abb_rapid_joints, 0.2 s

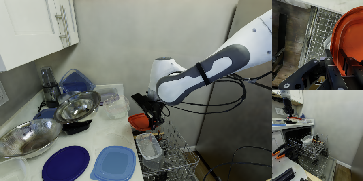R joints 32 -8 4 -138 1 136 116, 399 292 111, 4 5 -100, 98 17 5, 18. Camera -81 528 551, 87 -27 -42, -29 -96 2
MoveAbsJ [32.3,-7.8,3.6,-138.1,1.5,135.6,116.5], vmax, fine, tool0;
g_MoveTo 18.2;

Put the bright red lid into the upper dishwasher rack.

MoveAbsJ [30.8,-5.1,1.9,-140.6,1.4,141.2,114.8], vmax, fine, tool0;
g_MoveTo 0.0;
